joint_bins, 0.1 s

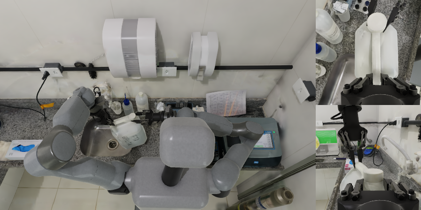R joints 11 48 -46 120 79 -23 -7, 366 205 311, 10 96 -25, 99 -10 0, 43. L joints 57 65 -14 -112 -81 4 63, 331 319 303, 9 -29 -95, -95 -31 1, 18. Camera -193 27 1265, 56 3 -83, 2 -100 -2

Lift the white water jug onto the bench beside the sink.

127 118 129 132 127 130 122 0 128 131 122 123 123 133 124 0
